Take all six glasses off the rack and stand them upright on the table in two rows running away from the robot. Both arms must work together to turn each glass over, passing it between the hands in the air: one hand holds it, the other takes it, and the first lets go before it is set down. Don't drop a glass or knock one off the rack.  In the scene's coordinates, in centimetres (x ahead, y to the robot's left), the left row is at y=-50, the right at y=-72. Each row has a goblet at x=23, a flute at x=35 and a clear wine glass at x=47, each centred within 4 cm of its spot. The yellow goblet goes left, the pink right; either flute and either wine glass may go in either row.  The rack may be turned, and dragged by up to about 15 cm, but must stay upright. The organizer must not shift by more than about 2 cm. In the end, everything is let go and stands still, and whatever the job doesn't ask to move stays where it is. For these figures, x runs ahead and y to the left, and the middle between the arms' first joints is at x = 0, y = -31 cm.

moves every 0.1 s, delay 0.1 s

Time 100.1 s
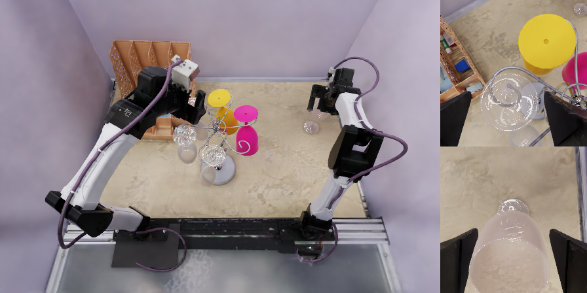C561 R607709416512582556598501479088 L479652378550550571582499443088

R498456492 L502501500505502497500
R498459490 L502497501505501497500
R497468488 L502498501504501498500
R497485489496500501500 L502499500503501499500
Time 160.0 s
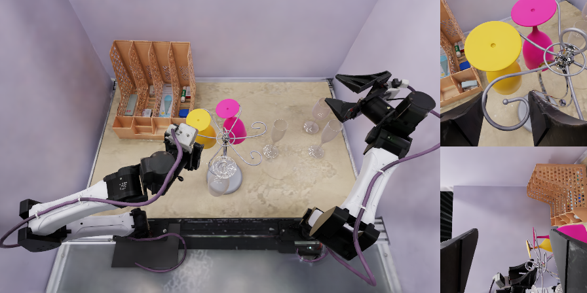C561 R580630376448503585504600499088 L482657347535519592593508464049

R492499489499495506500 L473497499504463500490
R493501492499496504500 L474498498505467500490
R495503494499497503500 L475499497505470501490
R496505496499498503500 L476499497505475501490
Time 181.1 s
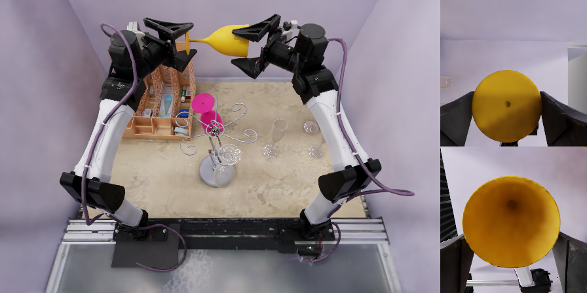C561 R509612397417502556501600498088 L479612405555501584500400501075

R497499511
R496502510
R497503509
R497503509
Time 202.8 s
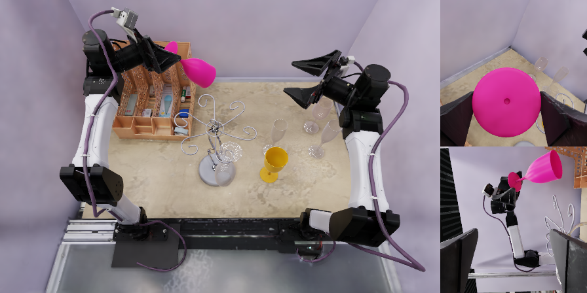C561 R543624382421503561499600494088 L464624405579497561554458427075

R441487520505496499500 L493486496466493465490
R443486520505498499500 L492486496465491465490
R444483519507499500500 L491484494466490465490
R453483515507502500500 L491487495466489466490
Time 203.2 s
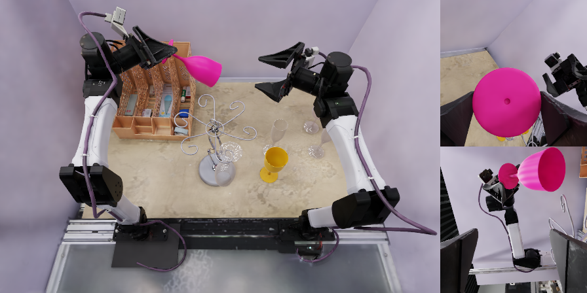C561 R522625387415505553501600492088 L463622404575495566539423449075

R460484512507504501500 L489491496465488466490
R472482510508506501500 L489496500467488469490
R479480508508506501500 L488502501467488471490
R486478506508505502500 L489507503472489477490
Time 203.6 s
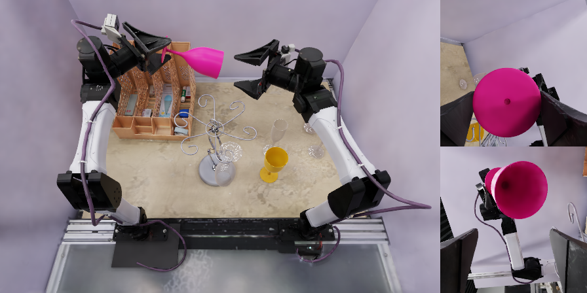C561 R510627389415507552502600491088 L462619403569495572521406473075

R489478505508505502500 L490509503476490481490
R493480503508504502500 L491509503482492486490
R494481502507503502500 L492509502486493490490
R497480502508502502500 L493507501489494493490
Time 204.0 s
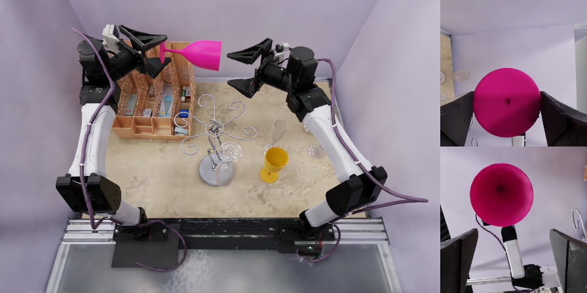C561 R506626390416507554503600491088 L460620404564499576506400494075

R498479501508502502500 L494507500492494494490
R499479500508502502500 L495505500494495496490
R499479499508502502500 L495504499496495497490
R500479499508502502500 L495503499497495498490
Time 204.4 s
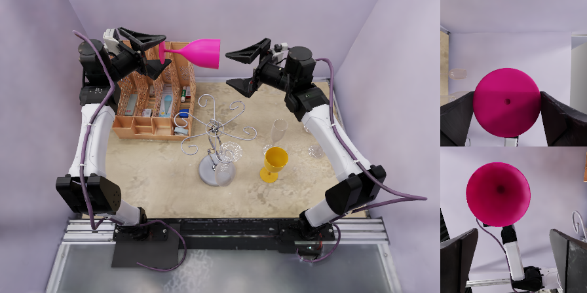C561 R505626390417507555503600491088 L460621404563501577503400499075

R500479499507502502500 L496503499497495498490
R501479499508501502500 L497502499498496498490
R501479499507501502500 L498501500498498499490
R501483499507501502500 L499502501
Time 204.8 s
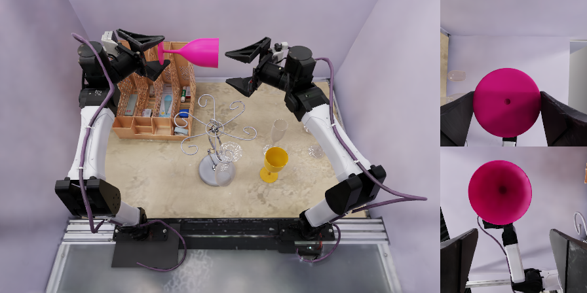C561 R505624390417505555502600494088 L459621403560501580501400501075

R500489499505501501500 L500503502
R500494500503501501500 L500502501
R500497500
R501498500
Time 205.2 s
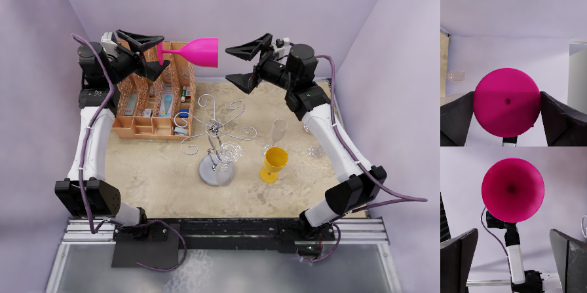C561 R505622390417502556501600498088 L458621403560502580501400502075

R501499499
R501499499
R500500499
hold
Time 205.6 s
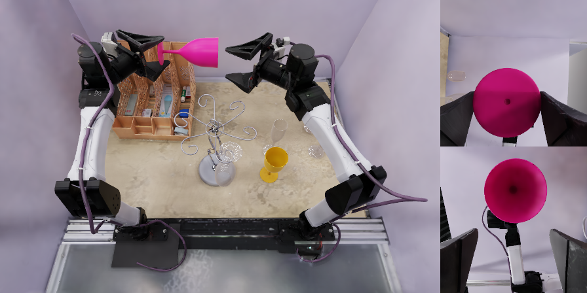C561 R505621390417502556501600498088 L458621403560502580501400502075

R498500499
R495501499
R487501499
R480501500
R472501506
R466502513
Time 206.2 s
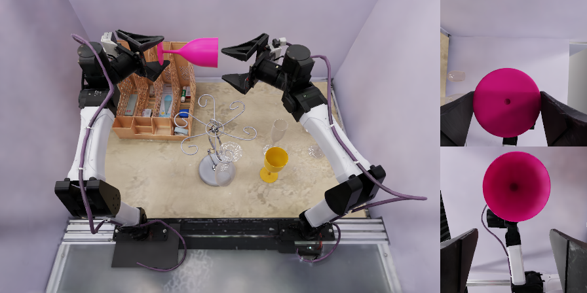C561 R501621389417501556501600499088 L458621403560502580501400502075

R468504521
R473505524
R480505523499503499500
R489503517
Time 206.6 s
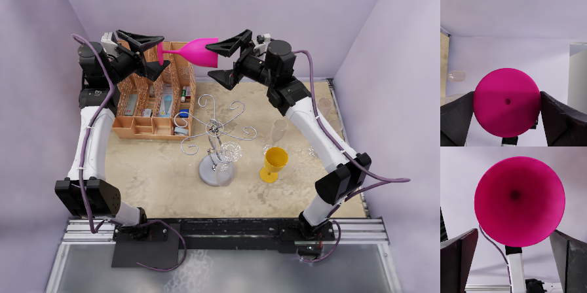C561 R490621395417501556500600499088 L458622404560502580501400502075

R492503513
R494503512
R494503513 L502499499
R494503513 L503499498
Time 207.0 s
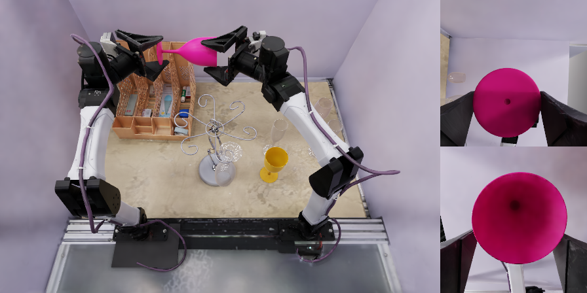C561 R488621398417501556501600499088 L457622404559502581501400502075

R496502512 L504499498
R497501511 L503499498
R498501508 L503499498
R499502507 L502499499
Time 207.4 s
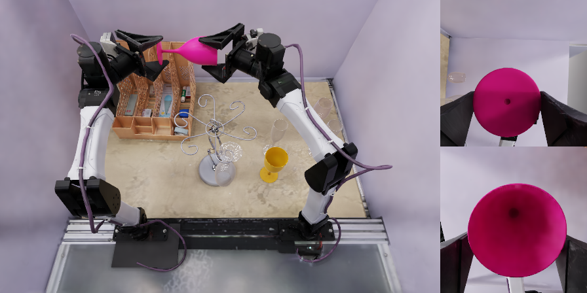C561 R487621401418501557501600499088 L457622404559502581501400502075

R500502506 L502499499
R500502506
R500502506
R500502504499500500460
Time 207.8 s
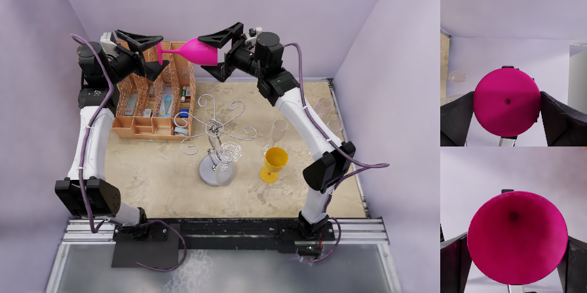C561 R486622402418501557501600499088 L458622404560502580501400502075

R500502503499500500460
R500500502500500500460
R500500502500500500460
R500500502500500500460
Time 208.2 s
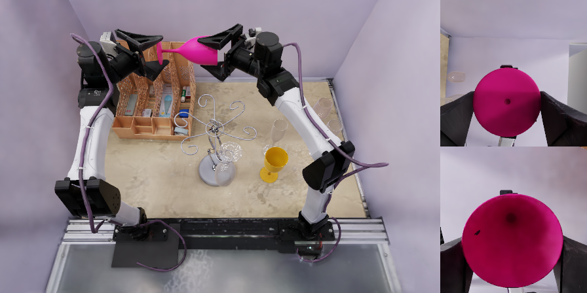C561 R486622402418502557501600498079 L458621404560502580501400502075

hold
hold
hold
hold
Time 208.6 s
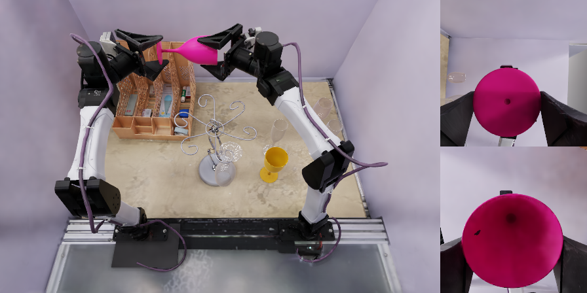C561 R486622402418502557501600498079 L458621404559502581501400502075

L500501500500500500514
L500501500500500500514
L500501500500500500514
hold
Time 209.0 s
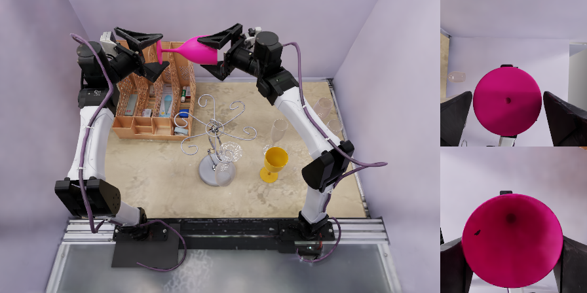C561 R486622403418502557501600498079 L458621404560502580501400501088

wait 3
R508500500 L497500501
R516500501 L495500501
R527500501 L490501498
R535501498 L486501494
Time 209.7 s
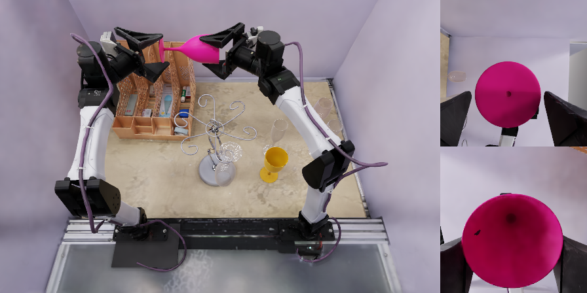C561 R489622405419502558501600498079 L458621403560502580502400501088

R549502493502497499490 L489502485501501501500
R561499487504496498490 L494503477502501502500
R574501484510495496490 L505502470506505508500
R580505483514494493490 L511497466511508513500
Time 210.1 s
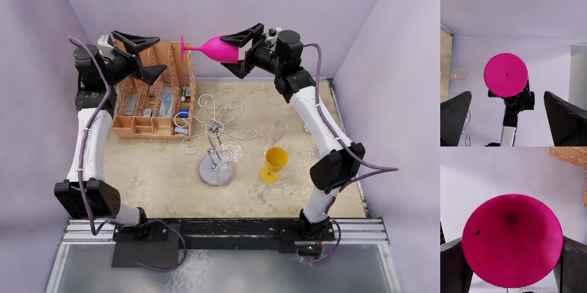C561 R505625409420505560503600496079 L456623401560503580502400503088

R578516480516492490490 L515497466514510518500
R575524478517491487490 L519503467514512520500
R571533471517491486490 L521505467514513522500
R568535464518490486490 L524504465515514522500
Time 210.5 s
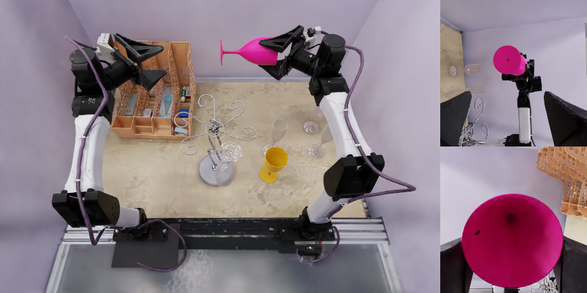C561 R537631409422504562512599509079 L460624393567505574519402489088

R563532454518490485490 L525500463516514523500
R559527448519489485490 L525498461517513523500
R547520447517489483490 L525498460517513523500
R537517448514489483490 L525500461517513523500
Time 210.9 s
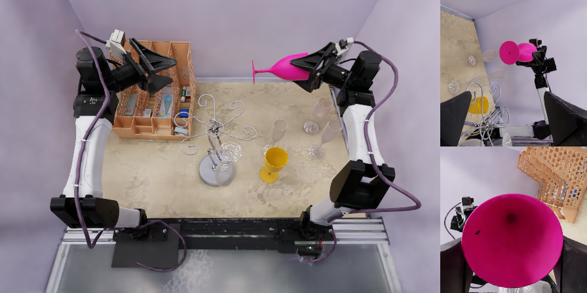C561 R559638401422505562524595523079 L467625386574510566534409475088

R526515454508491484490 L524503462516513523500
R521514457504493486490 L523505463516512523500
R519509460503496488490 L523508464515511523500
R518510461501497489490 L523509465515510524500
